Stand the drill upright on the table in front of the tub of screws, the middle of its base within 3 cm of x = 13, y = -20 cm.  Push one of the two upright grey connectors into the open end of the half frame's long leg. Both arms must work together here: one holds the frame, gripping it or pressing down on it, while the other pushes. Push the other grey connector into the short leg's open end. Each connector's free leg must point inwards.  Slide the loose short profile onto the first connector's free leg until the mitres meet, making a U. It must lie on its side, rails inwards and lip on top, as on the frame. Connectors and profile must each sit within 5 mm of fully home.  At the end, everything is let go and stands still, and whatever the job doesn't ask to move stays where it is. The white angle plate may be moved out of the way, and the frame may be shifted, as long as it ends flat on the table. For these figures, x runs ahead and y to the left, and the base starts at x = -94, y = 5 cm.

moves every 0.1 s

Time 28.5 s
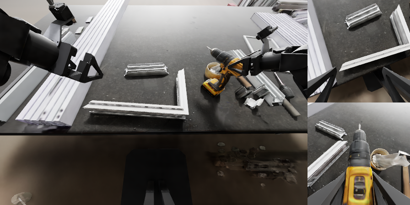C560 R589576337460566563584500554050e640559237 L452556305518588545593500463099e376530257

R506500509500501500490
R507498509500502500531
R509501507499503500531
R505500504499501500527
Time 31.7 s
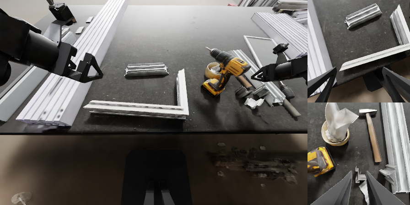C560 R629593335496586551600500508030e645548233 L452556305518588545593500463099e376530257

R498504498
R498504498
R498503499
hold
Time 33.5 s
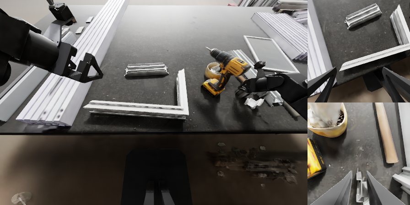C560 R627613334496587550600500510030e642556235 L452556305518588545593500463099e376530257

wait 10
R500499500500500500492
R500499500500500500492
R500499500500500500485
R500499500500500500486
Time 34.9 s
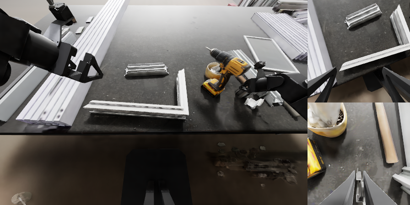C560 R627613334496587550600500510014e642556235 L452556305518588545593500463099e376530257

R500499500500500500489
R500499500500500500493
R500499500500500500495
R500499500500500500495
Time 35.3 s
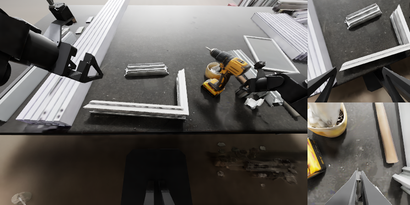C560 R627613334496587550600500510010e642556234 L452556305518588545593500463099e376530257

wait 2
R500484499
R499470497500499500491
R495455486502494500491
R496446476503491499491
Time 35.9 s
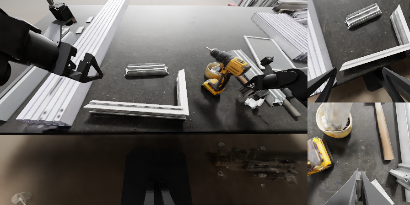C560 R626603330492587549599502513010e645548231 L452556305518588545593500463099e376530257

R493456460502485498491
R486465451502481498491
R478477450499480497491
R467480458498478496491e501477475
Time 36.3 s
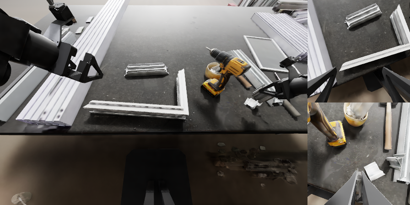C560 R622591312484588545593498537010e650519222 L452556305518588545593500463099e376530257

R446484475501478501491e500504486
R436491486503481504491
R431494493500478500491
R429492496500477498491
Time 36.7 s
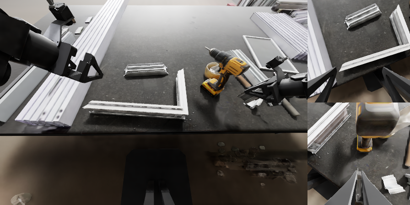C560 R598587309469584544581498559010e648508231 L452556305518588545593500463099e376530257

R428504488495474494491
R425501490497478501491
R428500491498478500491
R427497494499477500491
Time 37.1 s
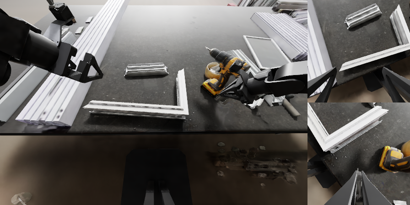C560 R571589307461587531559498581010e633490263 L452556305518588545593500463099e376530257

R426497494499478501491
R428499494499479501491
R428499493499478501491
R429498495500478500491
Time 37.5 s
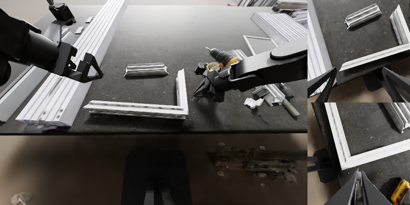C560 R543588305453587517533499594010e614488286 L452556305518588545593500463099e376530257

R432498499500479500491
R434499504500480501491
R446504518501481501491
R455508530501482500491
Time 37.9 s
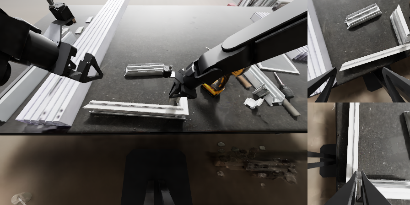C560 R518590305450587499502502600010e592488300 L452556305518588545593500463099e376530257

R471514551503484500491e452508521
R479517563504484500491e453513519
R491523565505489498491
R495527559504492499491
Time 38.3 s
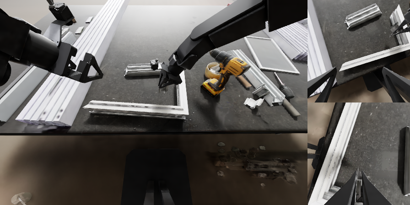C560 R510596323451586488477500597010e575494307 L452556305518588545593500463099e376530257

R497528538502495500491
R496527527502499500491
R499526510
R499528505
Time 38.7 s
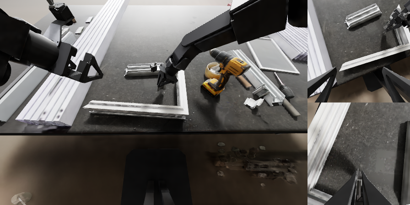C560 R509607332450586488474499597010e569504311 L452556305518588545593500463099e376530257

R500522501
R500516500e488507502
R500507501e490500501
R501503500
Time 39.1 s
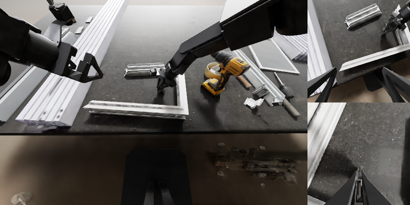C560 R509612332450586487474499597010e566508311 L452556305518588545593500463099e376530257

hold
hold
R501500501501500499516
R501500501501500499516
R500500499500499499514
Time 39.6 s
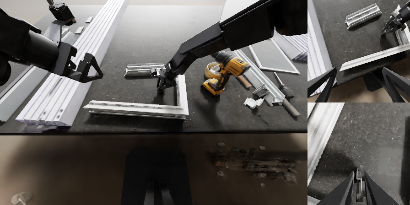C560 R509613332451586488474499597023e566508311 L452556305518588545593500463099e376530257

R499499498
hold
hold
hold
R500488500
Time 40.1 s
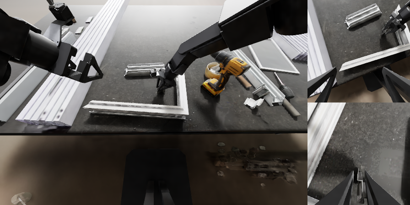C560 R509613331451586487474499596024e566507311 L452556305518588545593500463099e376530257

R500477500
R499460500
R498452499
R509464486500506503506
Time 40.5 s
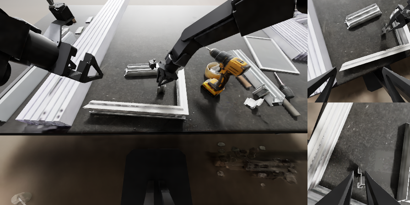C560 R509600332452587490475498597025e569498309 L452556305518588545593500463099e376530257

R517478473500511505506
R531484446497514506500
R534482434496518508500
R542482431494518508500
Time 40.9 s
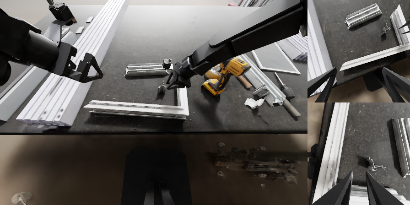C560 R522593319444582506502495600029e591491301 L452556305518588545593500463099e376530257

R545484442496518507500e563490464
R551490460497519505500e559495461
R556493472498520504500
R563497489500522504500
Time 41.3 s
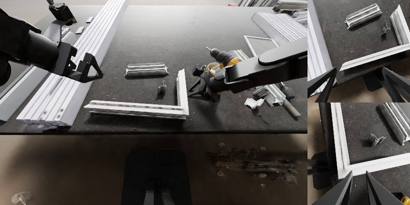C560 R545591308443579522532497595029e616490285 L452556305518588545593500463099e376530257

R566499494500522503500
R567500500501523502500
R567499501502523503500
R568500503503523503500
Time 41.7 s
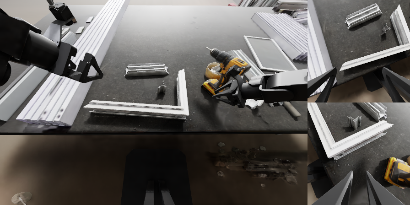C560 R572591307450577540560497580029e636495260 L452556305518588545593500463099e376530257

R571501506503524502500
R572501506502525502500
R571500507503525502500e528564403
R571501508504525503500
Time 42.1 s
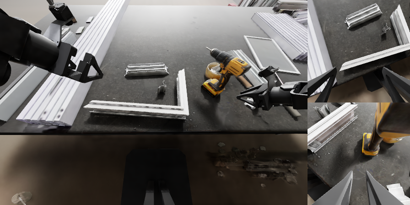C560 R600593307465578553582497558029e649511229 L452556305518588545593500463099e376530257

R571499509506526505500
R572495513506526503500e494548451
R572495512503525500500e494524474
R562499513500526502500
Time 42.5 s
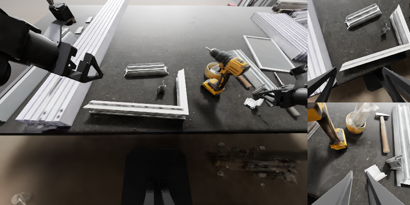C560 R627593311484574565597499525029e649530210 L452556305518588545593500463099e376530257

R553501515497527504500
R539499523493526503500
R530500527490526502500
R525497530489525501500e501504541
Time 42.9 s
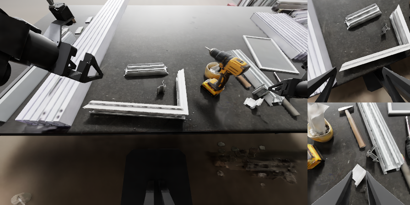C560 R644594319507582557598503482029e650529220 L452556305518588545593500463099e376530257

R524498530489526503500e494541535
R519505534491529507500
R515509534491528508500
R521504532491527506500
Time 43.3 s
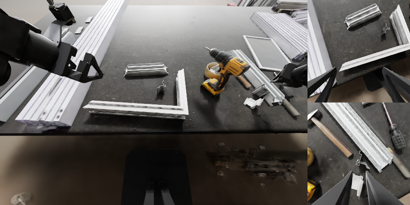C560 R653595330521591536583503444029e646544237 L452556305518588545593500463099e376530257

R524501532491527505500
R519503523493521504500
R510506517495514504500
R506505505497506501500
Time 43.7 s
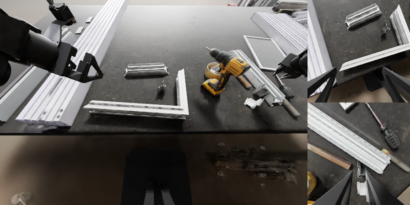C560 R660595338524595521566500424029e641547253 L452556305518588545593500463099e376530257

R502504502
R498499502
R497499503
R497499503
R497499502
R497499502
R497499502
R498499502
R498499502
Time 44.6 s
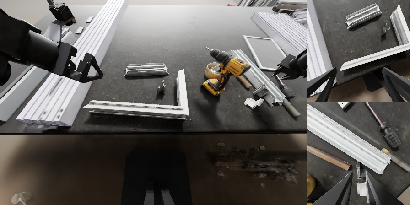C560 R660596338524595520565500424029e640547254 L452556305518588545593500463099e376530257

hold
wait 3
R499506501
R498514501499499501500
R497526499
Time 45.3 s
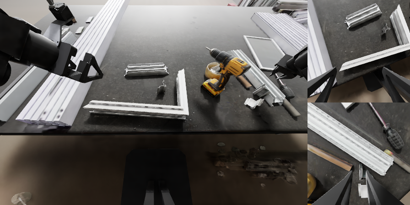C560 R659597340525594522567500425029e639548255 L452556305518588545593500463099e376530257

R501531497
R501534493498501502500
R502532493498501502500
R503523494498502502500
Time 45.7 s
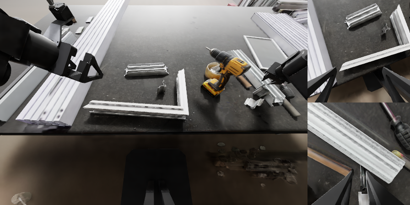C560 R659608340524595522567500426029e637553256 L452556305518588545593500463099e376530257

R503516495498502502500
R503509496
R503506495
R502504496
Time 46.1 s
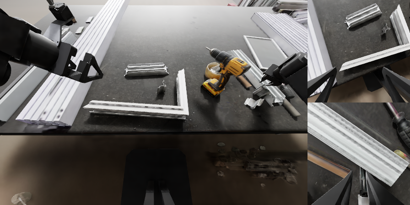C560 R659610340523595521567500426029e637554256 L452556305518588545593500463099e376530257

R501504496
R501503496
R501502498
hold
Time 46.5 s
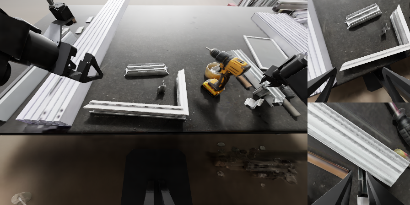C560 R660611339523595520566500425029e637554256 L452556305518588545593500463099e376530257

hold
hold
hold
R500499500501500500492
R500499500501500500492
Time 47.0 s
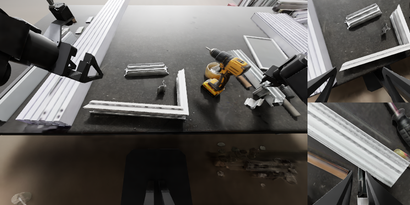C560 R660611339523595521566501425024e637554256 L452556305518588545593500463099e376530257

R499499499500500500485
R500499500500500500487
R500498501500500499489
R500498500500500500493
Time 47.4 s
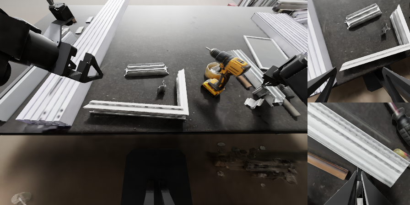C560 R660612339523595521566501425010e637554255 L452556305518588545593500463099e376530257

R499499501500499500495
R500498501500500499495
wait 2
R498483500
R498466500
R494445503501497499491
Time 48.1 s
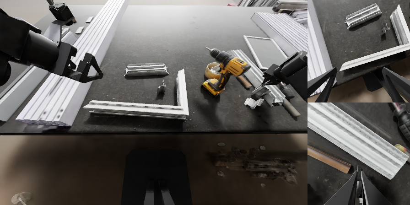C560 R656606338520596518566500425010e638552255 L452556305518588545593500463099e376530257

R495428504502496498491
R487426505503494497491
R478432505503492498491
R472435505502491498491e508462502
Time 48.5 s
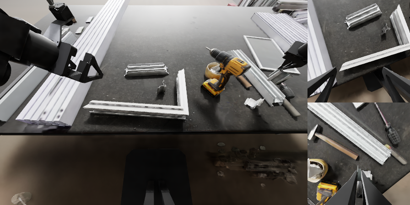C560 R649579339519596521572501431010e642539255 L452556305518588545593500463099e376530257

R473433504502492498491e508443503
R475432502501492497491
R477435501501492496491
R466451502500492498491
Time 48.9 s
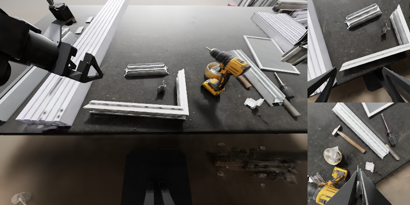C560 R637554341516595525579502439010e643517257 L452556305518588545593500463099e376530257

R460462502500493497491
R447479503500492498491
R435489506500490498491
R426497507499488499491
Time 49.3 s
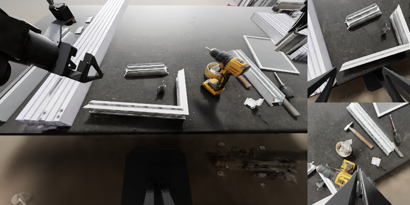C560 R617546342515595527584502446010e638505263 L452556305518588545593500463099e376530257

R428500506499489498492
R428496506501490499492
R428498505500491500492
R429499505500490499492
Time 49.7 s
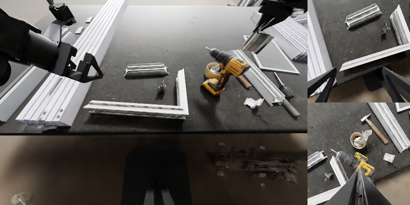C560 R588546344513595528590501456010e627501278 L452556305518588545593500463099e376530257

R430498506500490499492
R430498506500491499492e457483536
R430498506500491499492e453483535
R432494508502491498492
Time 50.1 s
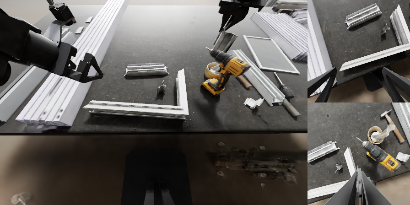C560 R559546345510595529595500468010e610496292 L452556305518588545593500463099e376530257

R433496507501493500492
R433498508500494500492
R432497509500493501492
R432498509500493501492
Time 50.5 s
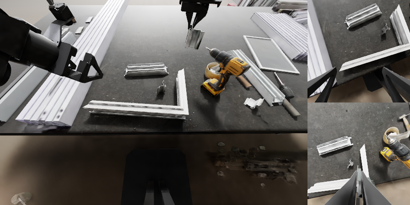C560 R532545348507595531598500479010e589494303 L452556305518588545593500463099e376530257

R434500509500494501492e443494516
R439511508500495501492e447502514
R446514510502495500492
R457534507499495501492
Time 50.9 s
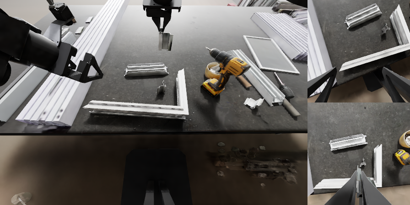C560 R508550350503595532599500490010e569497309 L452556305518588545593500463099e376530257

R465551506499495500492
R471561503498495500492
R471561504499494500492
R472561503498494501492
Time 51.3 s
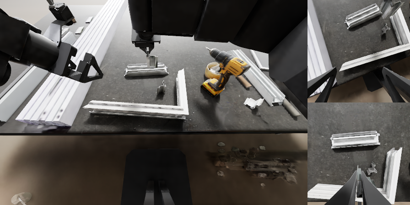C560 R495574351500595532600499501010e559516312 L452556305518588545593500463099e376530257

R474561503498495501492
R479557504499497500492
R483553504499498500492
R490545504
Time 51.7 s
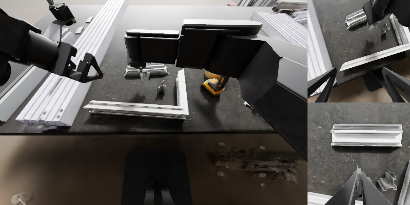C560 R485596352496595531600501509010e552534311 L452556305518588545593500463099e376530257

R497540503499501499492
R501534504
R502531503
R502523502
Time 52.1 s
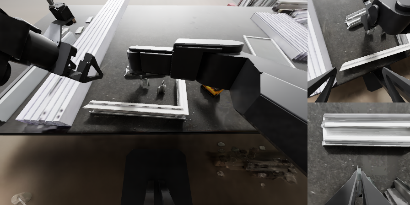C560 R485609352496595531600501509010e549542310 L452556305518588545593500463099e376530257

R502516501
R501506502
R501502501
R501501501e499505498
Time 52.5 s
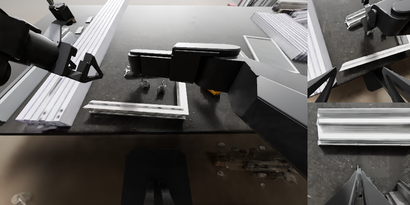C560 R485612353497595532600500509010e549544309 L452556305518588545593500463099e376530257

Re499505498
R499503499
R500502500
R500502499
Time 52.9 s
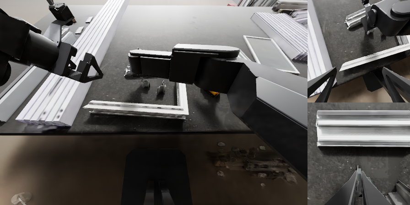C560 R485612353498595532600500509010e549545309 L452556305518588545593500463099e376530257

R500502499
R500502499
R500502499
hold
